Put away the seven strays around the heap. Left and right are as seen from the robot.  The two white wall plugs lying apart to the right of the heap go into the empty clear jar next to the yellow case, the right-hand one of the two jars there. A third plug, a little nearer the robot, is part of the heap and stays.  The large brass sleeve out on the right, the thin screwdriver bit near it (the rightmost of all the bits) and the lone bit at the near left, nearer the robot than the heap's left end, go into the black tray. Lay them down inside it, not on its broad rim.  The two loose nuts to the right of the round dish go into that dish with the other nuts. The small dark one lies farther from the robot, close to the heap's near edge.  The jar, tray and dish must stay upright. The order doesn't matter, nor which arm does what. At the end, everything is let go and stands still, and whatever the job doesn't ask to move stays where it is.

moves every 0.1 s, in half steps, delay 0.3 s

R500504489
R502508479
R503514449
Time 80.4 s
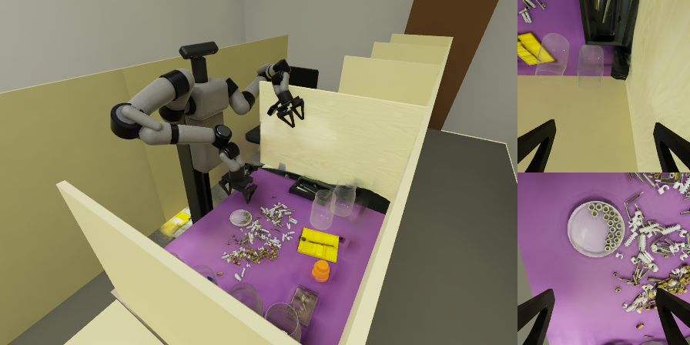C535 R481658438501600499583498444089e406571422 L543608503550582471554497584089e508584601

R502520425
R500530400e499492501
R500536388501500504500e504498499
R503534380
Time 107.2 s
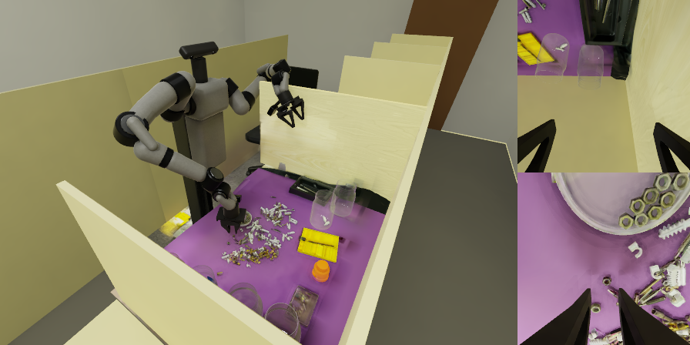C535 R475688421499600499599501489024e407578421 L543608503550582471554497584089e508584601

R504506499
R504500499
R504500499500500497476
R504500499500500497476
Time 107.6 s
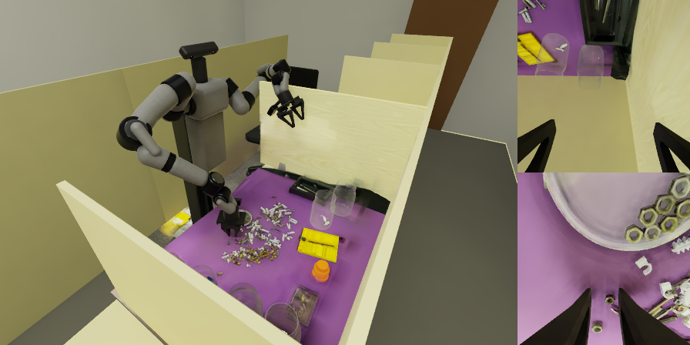C535 R475691421499600500599501489024e408581421 L543608503550582471554497584089e508584601

R501502499500500500489
R501500499500500500495
R501500499500500500495
R501500499500500500495
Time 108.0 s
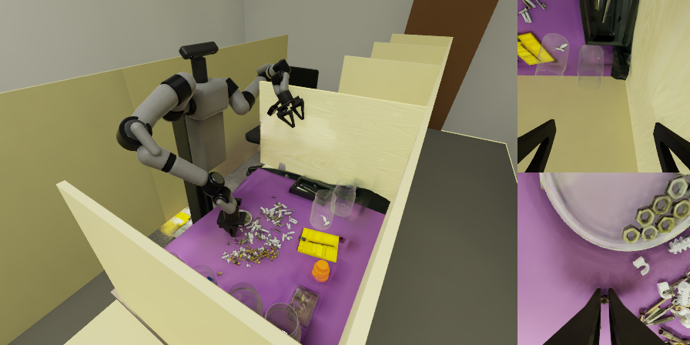C535 R475691421500600500599500489007e408581421 L543608503550582471554497584089e508584601

R501490499
R501478499
R501452499
R500432500
R500438494
R497458497
R497480503
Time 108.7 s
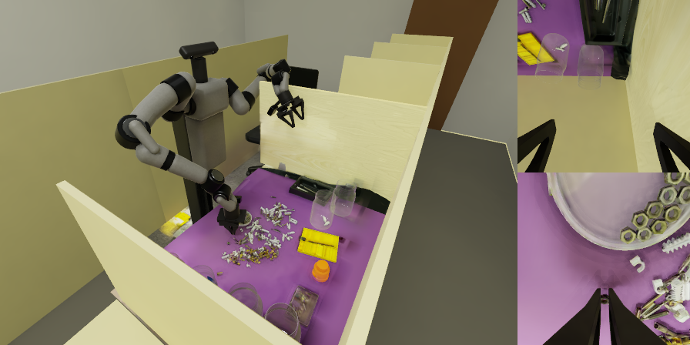C535 R476685422501600500599499490007e407578421 L543608503550582471554497584089e508584601

R497490506
R499494504
R497496506
R497498506
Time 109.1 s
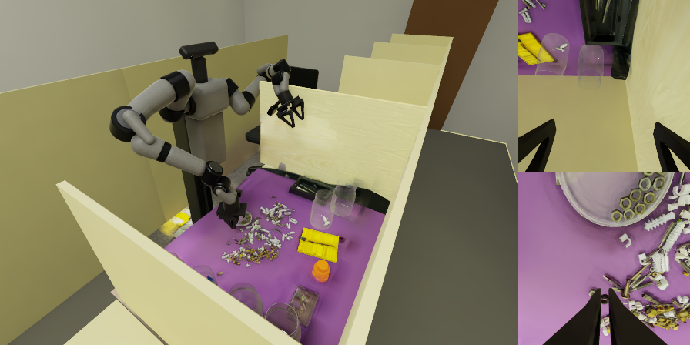C535 R477680420501600499599499490007e405574422 L543608503550582471554497584089e508584601

R497496506
R497496503
R499498501
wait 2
R501500513
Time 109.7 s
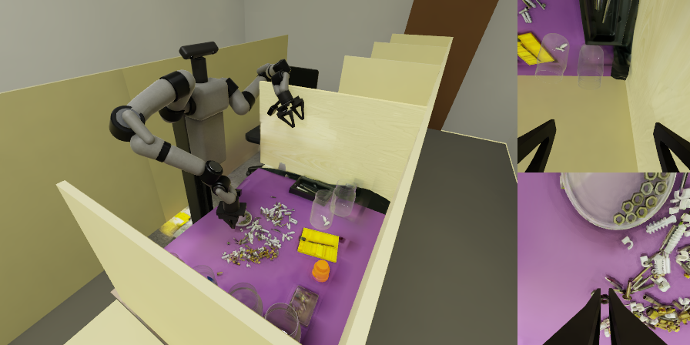C535 R476679421501600499599499490007e404573422 L543608503550582471554497584089e508584601

R503502525
R507504558
R509506581
R516508605
R520508606
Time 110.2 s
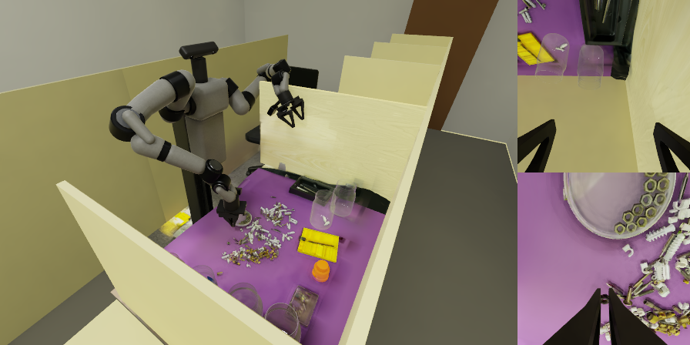C535 R475680425500600499599500488007e405574422 L543608503550582471554497584089e508584601

R513520576
R509530547
R503536517
R500536503
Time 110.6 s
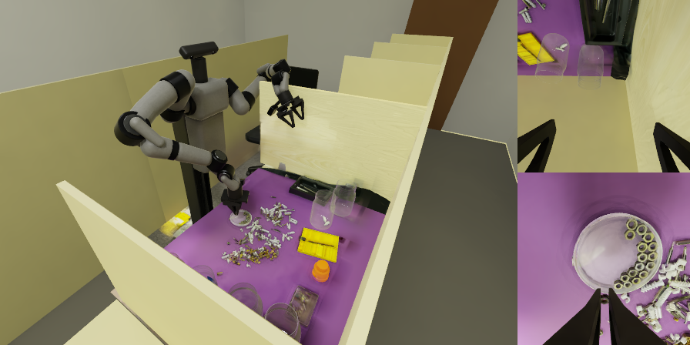C535 R479681444501600500599499489007e409579422 L543608503550582471554497584089e508584601

R503528497
R503524500
R504514499500498497514
R504506499499500499512
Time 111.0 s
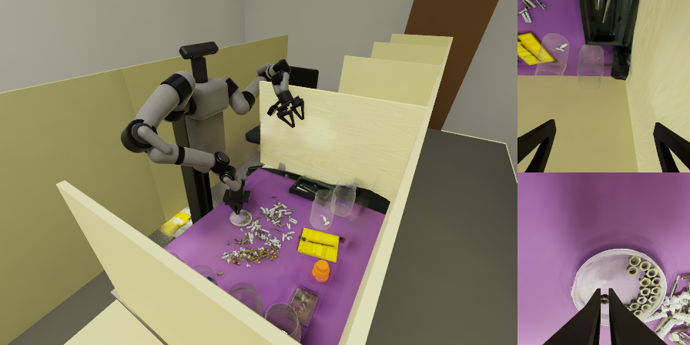C535 R478687447500600500599501489007e411583421 L543608503550582471554497584089e508584601

R504502496499500499510
R504502496
R503502497
R503502497
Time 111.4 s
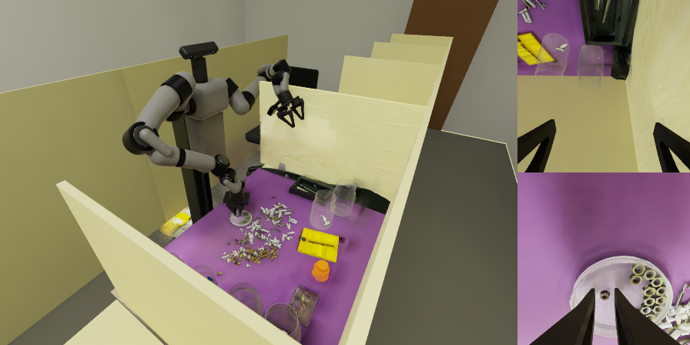C535 R478689447500600500599500489017e412585421 L543608503550582471554497584089e508584601

R503502497
hold
hold
hold
R501488501
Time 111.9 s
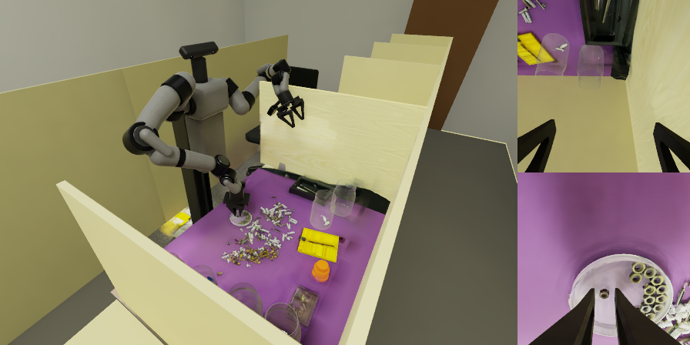C535 R478689446500600500599500490017e411584421 L543608503550582471554497584089e508584601

R500474500499498499500
R499450493500494500500
R497430486500492500500
R489440452497492500507
R485458431499492501507
R477476394497494503505
R470484370496494501500
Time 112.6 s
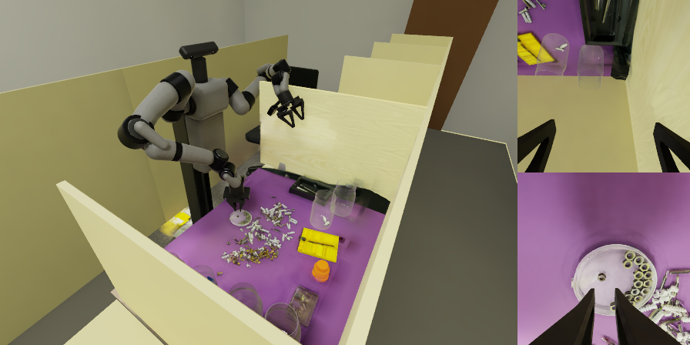C535 R479679446502600501600498497020e408578422 L543608503550582471554497584089e508584601

R470488372496494501500
R474488388499494501500
R484500423500494500500
R491514448
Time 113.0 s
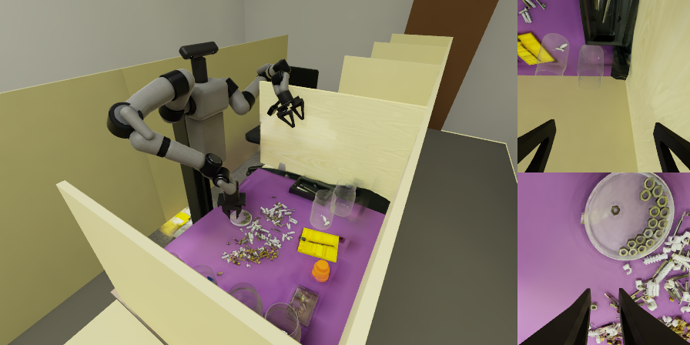C535 R474676423500600500600500504024e403571423 L543608503550582471554497584089e508584601

R495526480
R496532493
R504518504
R504504501
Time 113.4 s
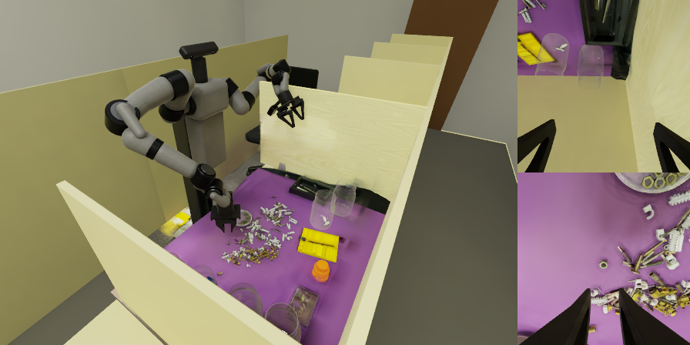C535 R471677411500600499600500506024e402570423 L543608503550582471554497584089e508584601

R501498496
R501498493
R501496493
R503496494
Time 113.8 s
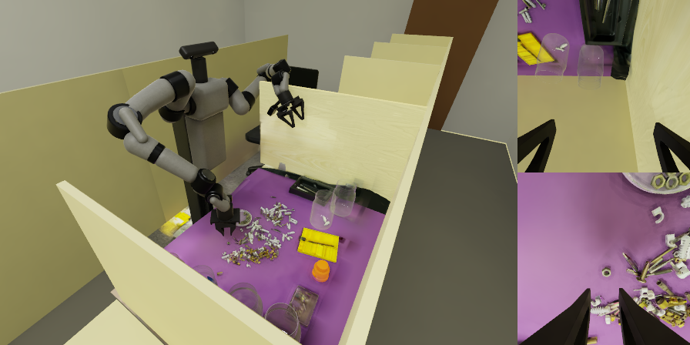C535 R471680412500600500600500507024e403572422 L543608503550582471554497584089e508584601

R503498497
hold
hold
hold
R501510499500498500500
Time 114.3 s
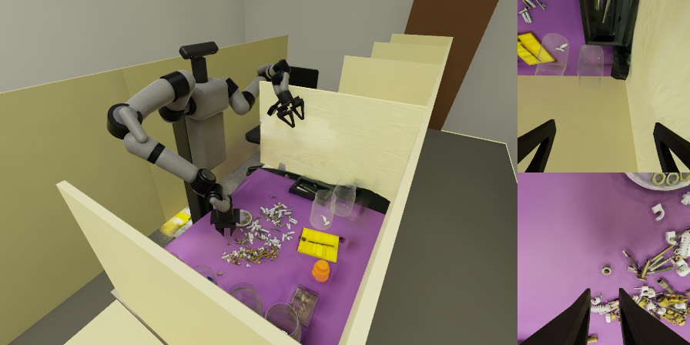C535 R471680412500600500600500506024e403572422 L543608503550582471554497584089e508584601

R501522499500496500500
R500538500500494500500
R499550507503492500500
R500544508503494500500
R501534507
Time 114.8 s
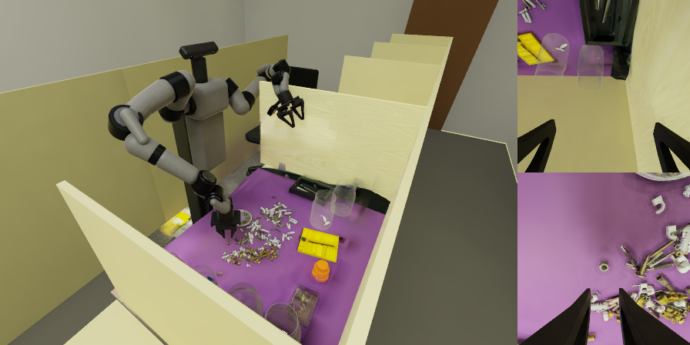C535 R472683410501600498600499508024e404574422 L543608503550582471554497584089e508584601

R503522506
R500518503
R499510501
R500504503
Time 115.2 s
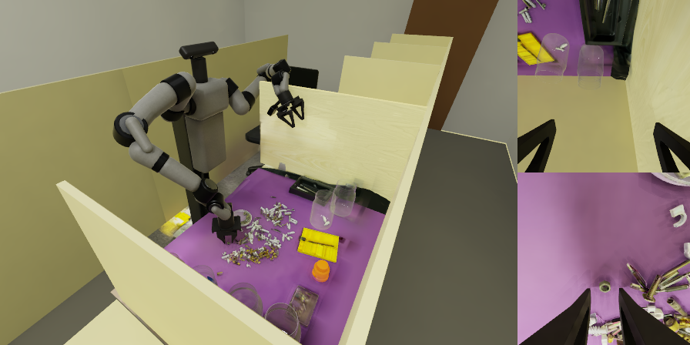C535 R472690411501600499599499511024e406578421 L543608503550582471554497584089e508584601

R501502501500500500476
R501502501500500500476
R500502503500500500489
R500502503500500500493
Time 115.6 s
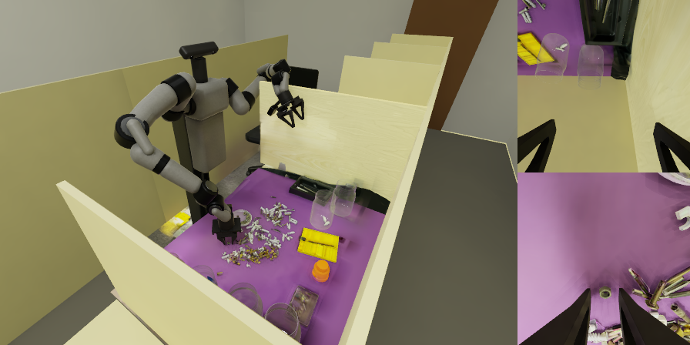C535 R472691411501600499599499511012e407579421 L543608503550582471554497584089e508584601

R500502503500500500493
R500502503501500501493
R500490503
R500478503
R497454500
R496434501
R494440491
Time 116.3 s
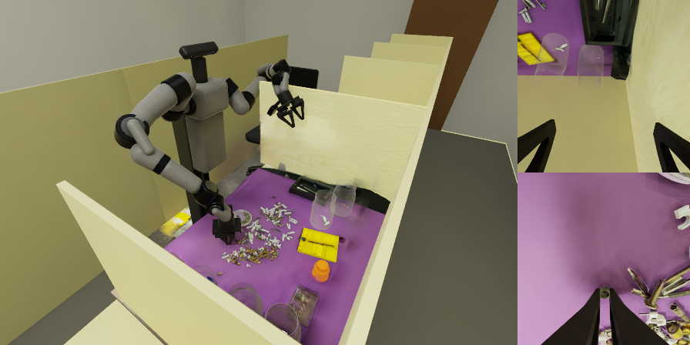C535 R472690411501600499599499511008e406578421 L543608503550582471554497584089e508584601

R492460494
R493482501
R493494504
R491500503
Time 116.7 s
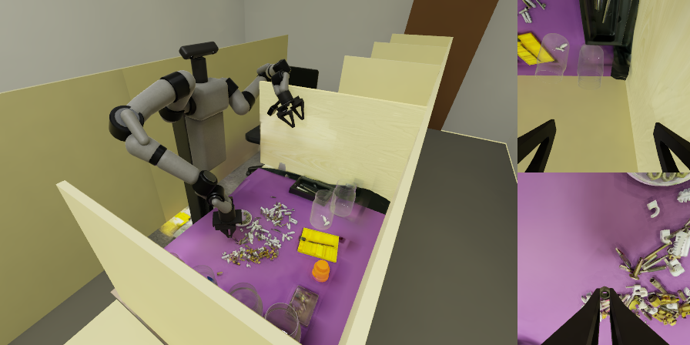C535 R474679410502600498599498511008e404573422 L543608503550582471554497584089e508584601

R491500503
R491500503
R494502503
R497500503
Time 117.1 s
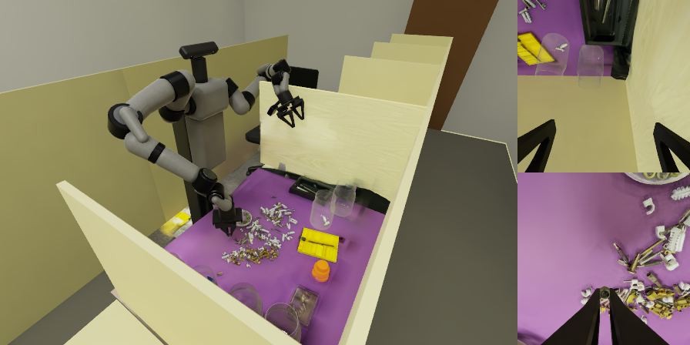C535 R474678410502600498599498511008e403572422 L543608503550582471554497584089e508584601

hold
hold
hold
hold
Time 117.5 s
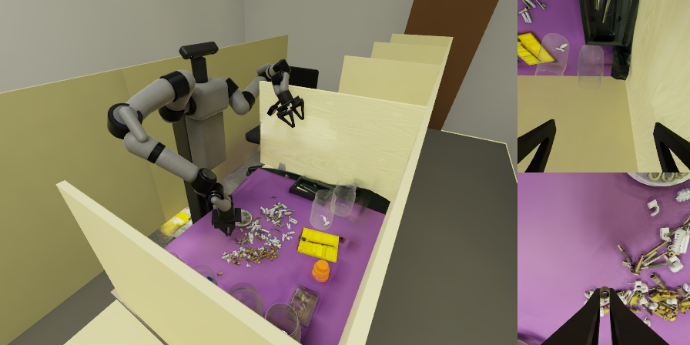C535 R473679411501600499599499511008e403572422 L543608503550582471554497584089e508584601

R503502514
R505502528
R512504564
R519506588
R524508613
R531506615
R527514591
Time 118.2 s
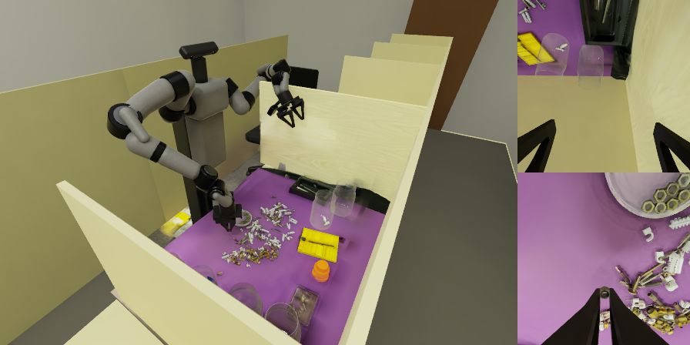C535 R473680423500600500600500509008e404573422 L543608503550582471554497584089e508584601

R521524558
R510534518
R503540506
R503534494
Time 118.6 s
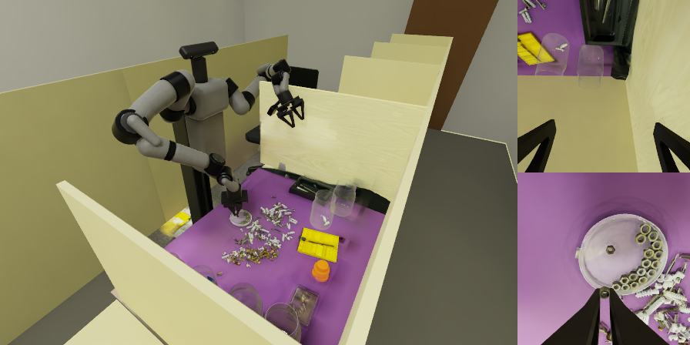C535 R478682441502600500599498511008e407577422 L543608503550582471554497584089e508584601

R506526497
R509512497499498496514
R507506496499500496512
R506502494497500497510
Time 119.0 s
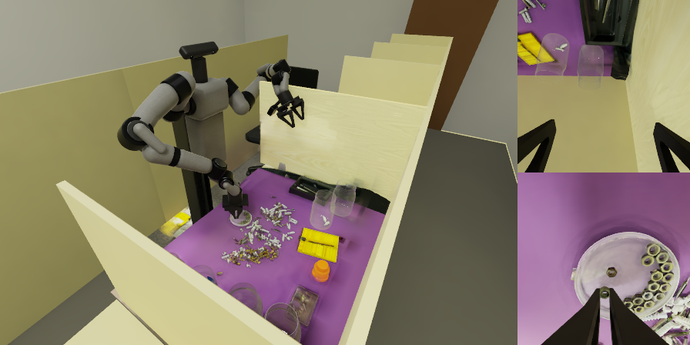C535 R477688442500600500599500511008e409581421 L543608503550582471554497584089e508584601

R504502496
R504502496
R504500496
R503500497
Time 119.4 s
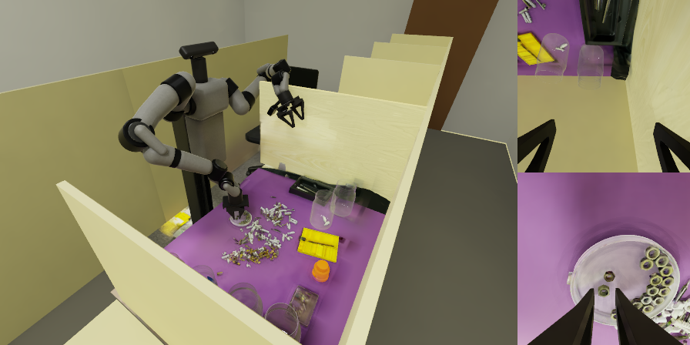C535 R478689442501600499599499511018e409582421 L543608503550582471554497584089e508584601

R503500497
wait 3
R500488500
R500476500500498500500
R497450494501496501500
R497428486501494501500
R493438453499496501515
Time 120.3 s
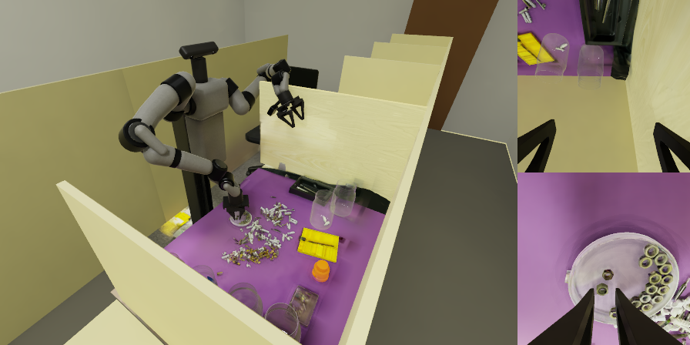C535 R478688442502600499599498511018e409580421 L543608503550582471554497584089e508584601

R494456428499496499515
R483472394499494501509
R474480371499494501500
R479482361497496500500
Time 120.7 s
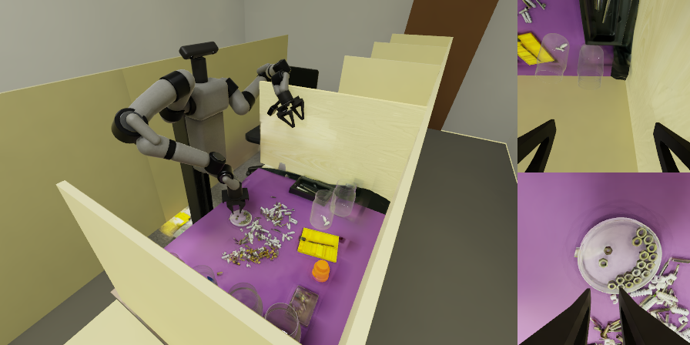C535 R477677437501600501599499517032e405574422 L543608503550582471554497584089e508584601

R480484368499494499500
R480488371500494500500
R480490371500494500500
R480502385501494501500
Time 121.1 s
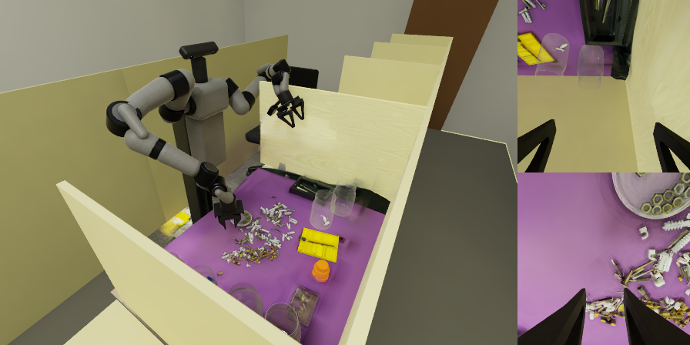C535 R473674410501600499597499522033e403570422 L543608503550582471554497584089e508584601

R488506402501492499500
R494518433501492499500
R496528456
R502536487
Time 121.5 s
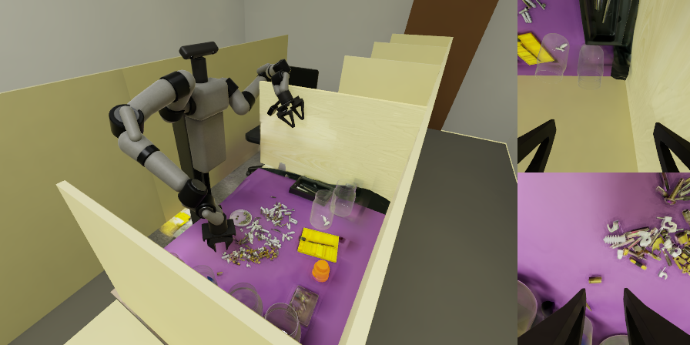C535 R469672384501600498597500526033e407574421 L543608503550582471554497584089e508584601

R510534504
R506518506
R503504500
R503494497
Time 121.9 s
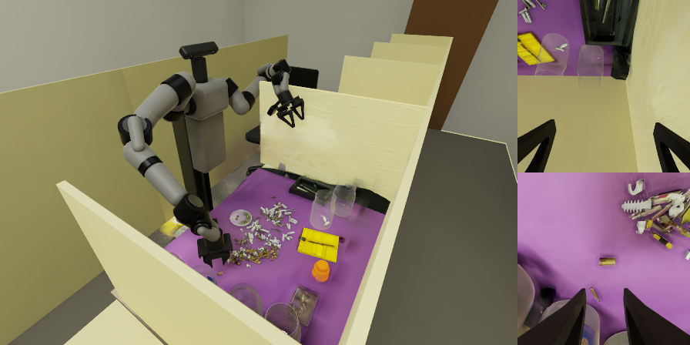C535 R468679378500600499596500528033e411579419 L543608503550582471554497584089e508584601

R504494496
R504494496
R504494496
R501496499
hold
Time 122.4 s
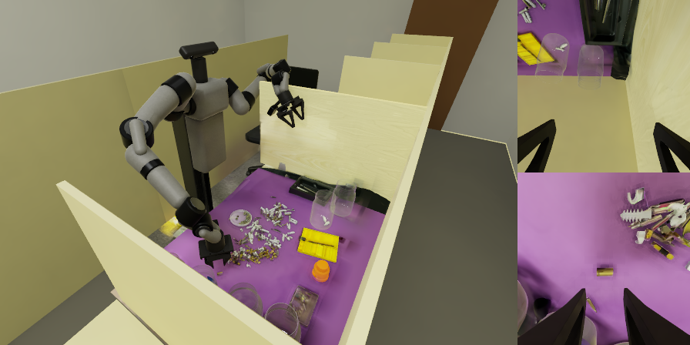C535 R468680379501600499596500528033e411580419 L543608503550582471554497584089e508584601

hold
R500512500
R500522500
R499538499
R499550504
R500546506
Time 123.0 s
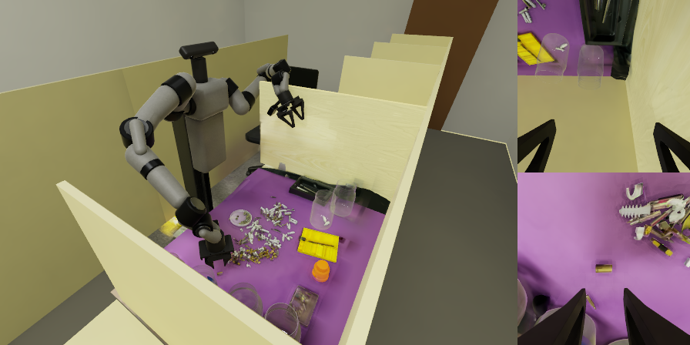C535 R468681378501600498596499528033e412582419 L543608503550582471554497584089e508584601

R501536504
R503522500
R503516500
R501508501500500500467
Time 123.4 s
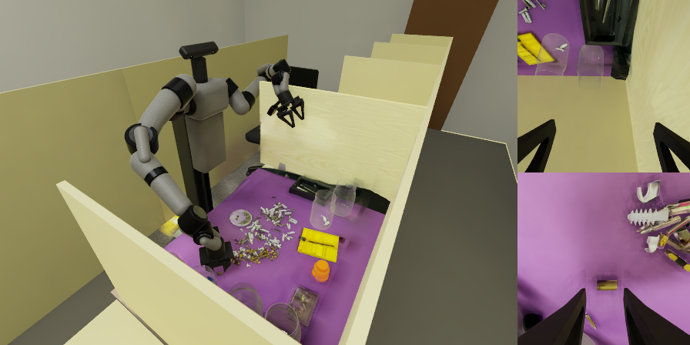C535 R468689378501600499596500528033e414586419 L543608503550582471554497584089e508584601

R501504501500500500467
R501502501500500500481
R500502500500500500484
R500502500500500500484
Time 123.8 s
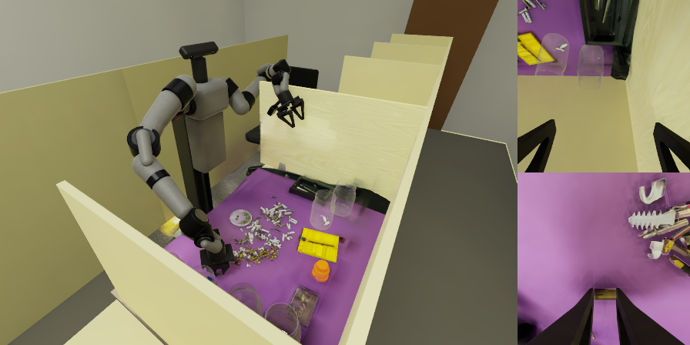C535 R468690378501600499596500528017e415588419 L543608503550582471554497584089e508584601

R500502500500500500484
R500490500
R500480500
R497456500
R497434500
R496438493
R494456494
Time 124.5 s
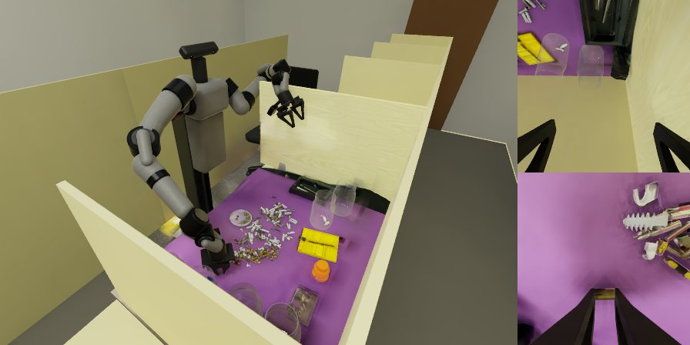C535 R469688380501600500596499528017e414586419 L543608503550582471554497584089e508584601

R493482504
R491498508
R493502507
R494500506
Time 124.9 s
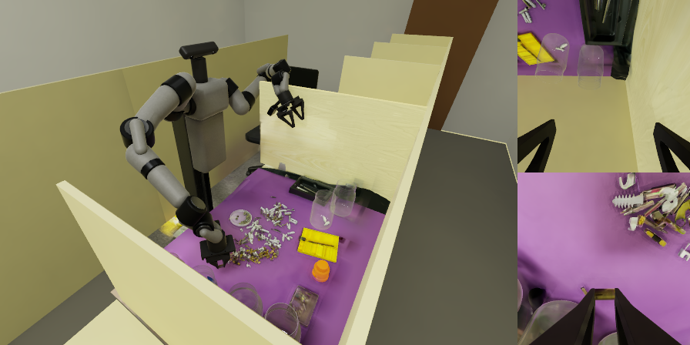C535 R470678377503600498596498528017e412580419 L543608503550582471554497584089e508584601

R493500504
R494500506
R494500503
R497500503
hold
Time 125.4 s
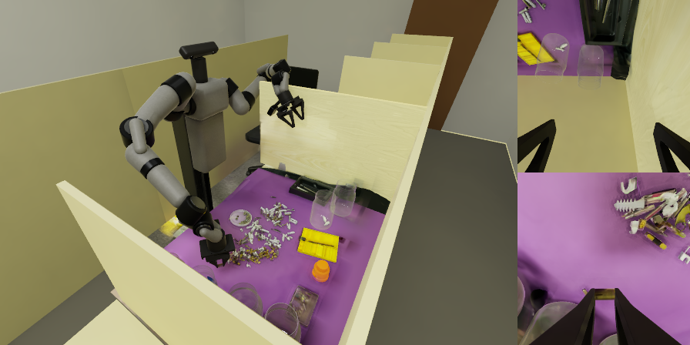C535 R469678378502600499596499528017e412580419 L543608503550582471554497584089e508584601

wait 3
R508494511
R515488524500498500490
R538476553499494499490
R557460570497492497490
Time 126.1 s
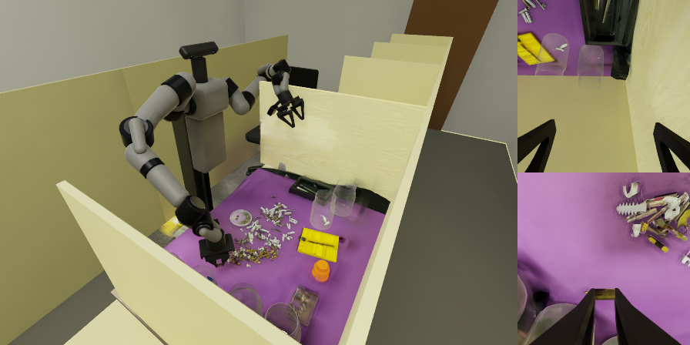C535 R468678379501600500596499528017e411579419 L543608503550582471554497584089e508584601

R577458595499490496490
R585466604497488494490
R588480613499488496490
R588488613499488496490
